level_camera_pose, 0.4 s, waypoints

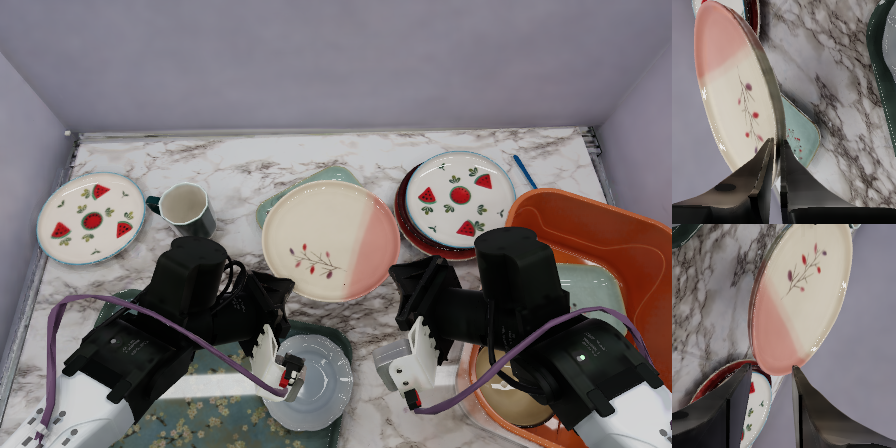R 83 550 190, -73 60 31, -43 -77 48, 31. L -67 589 194, 74 61 29, -40 74 -54, 6. Camera 772, 0 89 45, 100 0 0
R521637297427560531457423548031 L483647298574561529460574446006

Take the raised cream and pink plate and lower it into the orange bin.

L485644300574559531462576448000
